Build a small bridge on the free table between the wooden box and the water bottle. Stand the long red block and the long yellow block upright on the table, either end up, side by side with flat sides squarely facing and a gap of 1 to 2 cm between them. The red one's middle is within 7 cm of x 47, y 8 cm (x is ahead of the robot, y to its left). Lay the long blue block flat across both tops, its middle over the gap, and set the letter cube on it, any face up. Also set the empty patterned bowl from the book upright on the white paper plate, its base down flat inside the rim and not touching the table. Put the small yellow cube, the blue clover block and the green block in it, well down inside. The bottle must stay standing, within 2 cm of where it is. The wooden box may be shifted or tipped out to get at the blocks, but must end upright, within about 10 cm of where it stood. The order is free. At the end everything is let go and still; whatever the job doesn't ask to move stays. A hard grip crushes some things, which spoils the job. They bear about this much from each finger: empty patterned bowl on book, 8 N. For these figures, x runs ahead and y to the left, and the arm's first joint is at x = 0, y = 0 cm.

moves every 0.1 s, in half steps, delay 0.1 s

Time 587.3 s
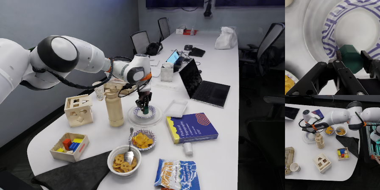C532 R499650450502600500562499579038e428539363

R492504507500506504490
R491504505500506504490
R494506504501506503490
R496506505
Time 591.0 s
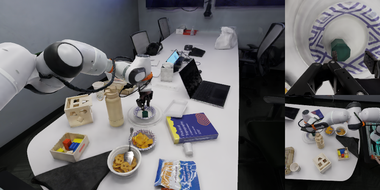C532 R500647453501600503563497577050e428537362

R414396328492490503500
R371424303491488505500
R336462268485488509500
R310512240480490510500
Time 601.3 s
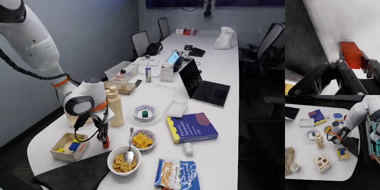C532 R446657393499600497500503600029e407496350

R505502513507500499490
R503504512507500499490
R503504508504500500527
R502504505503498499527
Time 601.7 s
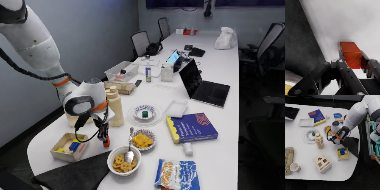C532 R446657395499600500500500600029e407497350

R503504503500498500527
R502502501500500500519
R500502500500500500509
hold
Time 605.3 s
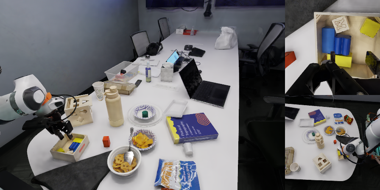C532 R399647389524597496405525519055e376487332

hold
hold
hold
hold
hold
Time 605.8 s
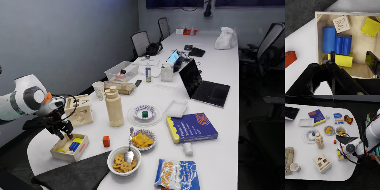C532 R399647389525597496405525519055e376487332

R504510495
R509520495
R516534494
R520546494500502500500
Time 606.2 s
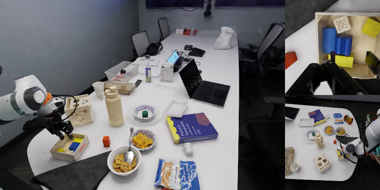C532 R400647389525597495405525520055e376488333

R518546499
R514544504
R505532509
R499522511
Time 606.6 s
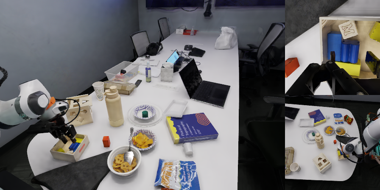C532 R403652387526596494406527521055e376490336

R494514513
R494510513
R495508511
R496508509
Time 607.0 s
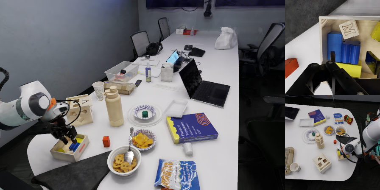C532 R403653387526596494406527520055e375492337

R499520506
R505530504
R508536502
R510538502
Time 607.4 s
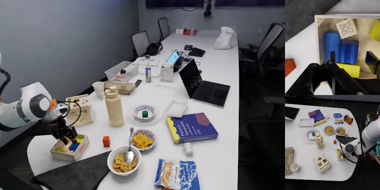C532 R403656388525597495406525522055e376494340

R509528504497498501460
R505518504499498502460
R502506505499498502460
R500500504500498500460
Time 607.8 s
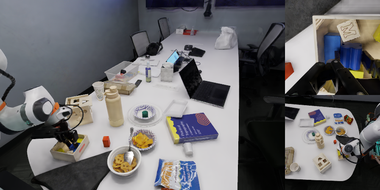C532 R404660388525597494406525522034e376497342

R499498502500498500466
R500498500500498500466
R497486492500498500466
R492474483
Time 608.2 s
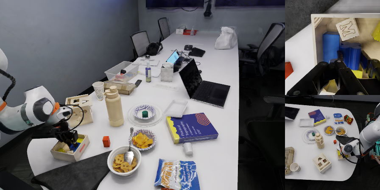C532 R404660388524597495406525522034e376496342

R491446482
R490416480
R490398480
R488390474
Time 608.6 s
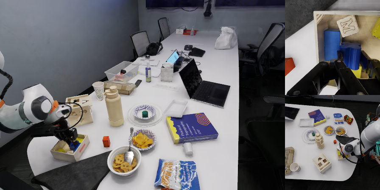C532 R404654389526597497406526521034e375493338

R489404471
R493422468495500502490
R495448467493500501490
R497468468493500501490
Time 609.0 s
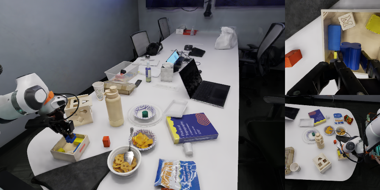C532 R403644389524597497405524521034e377486331

R498480471
R501486474
R500486476
R502486477
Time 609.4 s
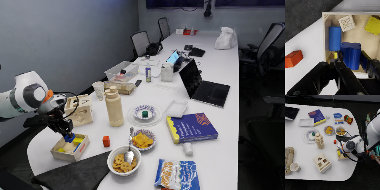C532 R403643388524597496405524521034e378484329

R499486482
R498488486
R497492492
R497496497
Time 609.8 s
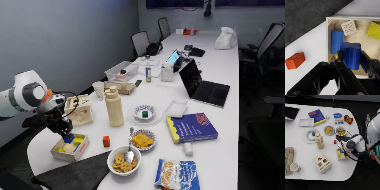C532 R403641386524597494405525520034e379482328

hold
hold
R501504503
R503504503
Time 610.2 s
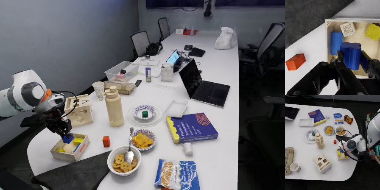C532 R402641385524597494405525521034e379481327

R503504503
R501504503
R503504503
R503504503
R503504503
R517502510503498499490
R534500516502496501490
R569496532505490504490
R599492548507484508490
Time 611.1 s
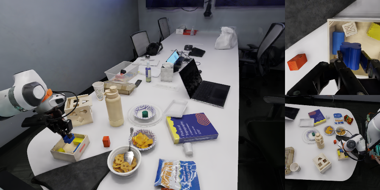C532 R405641386524597494405525521034e382482329

R639488567510478511490
R662486577511474514490
R674482585512470517490
R677480589512468517490
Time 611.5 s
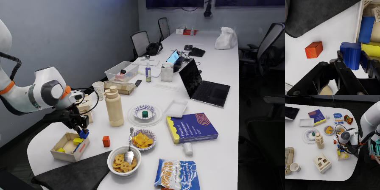C532 R428640394520598499403520513034e395482333

R674478596515468516490
R668478604517468517490
R662484612517468515490
R657492617517470515490
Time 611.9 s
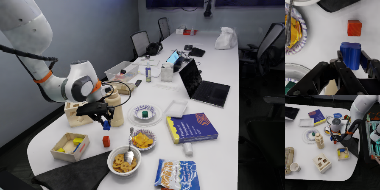C532 R455635406512599507401512499034e416484337

R651502625515470516490
R648510632515470516490
R643514648515470516490
R639516657517470517490
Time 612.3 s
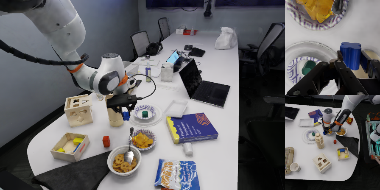C532 R479634421505599514401507486034e433492339

R622518675517470515490
R609518689519472516490
R587522688518474513490
R573528681518478513490
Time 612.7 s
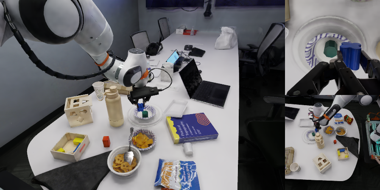C532 R494634439499598518403504475034e445505343

R554548646517482510490
R543568612515486509490
R530568573512492508490
R524560549511494505490
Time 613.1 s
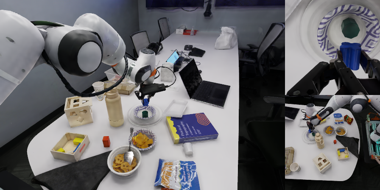C532 R500642457494597522405502467034e450525350

R517534534511496505490
R511510529509496504490
R508492526509496504490
R506486520509496504490
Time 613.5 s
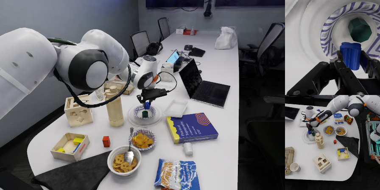C532 R502648459494597523405502468034e451534352

R505488518507496503490
R502490514506496505490
R502494510506496505490
R503498508505498504490
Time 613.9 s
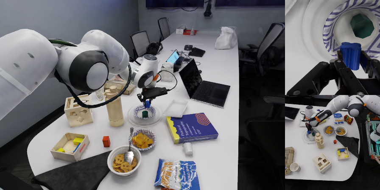C532 R502646461493597525406502466034e452535351

R503502503
hold
hold
hold
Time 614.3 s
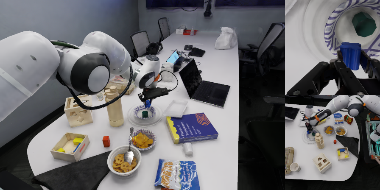C532 R503646462491596526406501466034e452536351

hold
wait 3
R503512497
R509524495
R509542495
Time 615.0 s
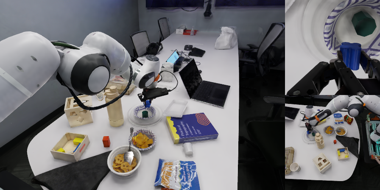C532 R503647462491596526406501466034e452537351

R509554495
R510554498
R511548501
R512530503502500496514
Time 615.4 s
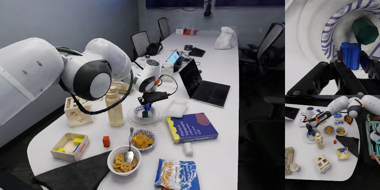C532 R502654460490596525406499466034e453541352

R511514505502500496512
R510504507502500496512
R508500506502500496506
R506502505
